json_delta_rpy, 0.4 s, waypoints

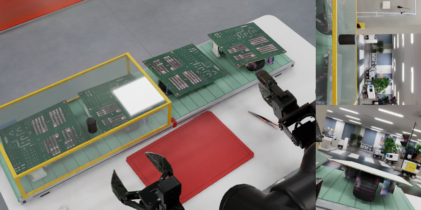R 514 -232 128, 99 -9 -11, -13 -27 -95, 54. L 438 260 150, 100 8 0, 8 -100 -2, 93. Camera -175 512 1128, 57 -32 -76, -49 -87 0

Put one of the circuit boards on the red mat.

{"right": {"position": {"x": 46.1, "y": -24.4, "z": -18.6}, "rotation": {"roll": 16.1, "pitch": 1.3, "yaw": -3.9}, "grip": 0.49}}
